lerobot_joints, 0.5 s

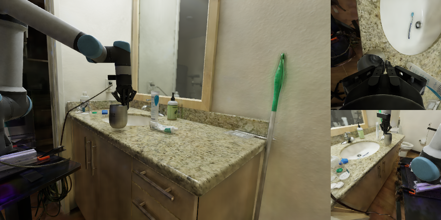R joints -238 -85 111 -119 -88 -124, 390 -349 112, 6 -3 -100, 92 -39 6, 6. Camera -273 -846 222, 91 39 -15, 40 -92 4
{"j1.pos": -237.6, "j2.pos": -84.9, "j3.pos": 111.0, "j4.pos": -119.3, "j5.pos": -88.1, "j6.pos": -124.2, "grip.pos": 7}

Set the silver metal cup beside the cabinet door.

{"j1.pos": -237.7, "j2.pos": -84.0, "j3.pos": 111.6, "j4.pos": -120.5, "j5.pos": -88.0, "j6.pos": -124.3, "grip.pos": 34}
